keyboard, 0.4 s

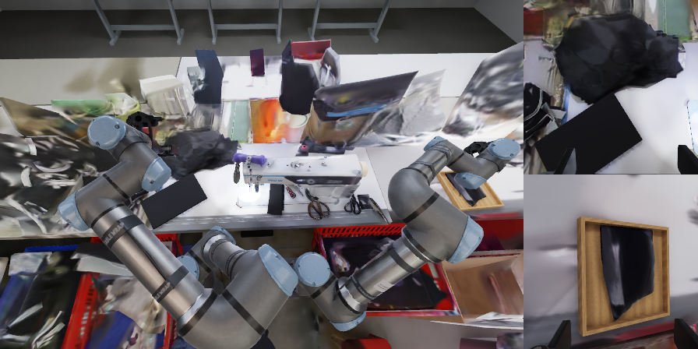R 978 850 532, 48 86 18, 86 -50 8, 88. L -351 652 488, -2 89 46, 100 -1 7, 87. Camera 1065, 1 85 53, 100 -1 0

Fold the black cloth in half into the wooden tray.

esc
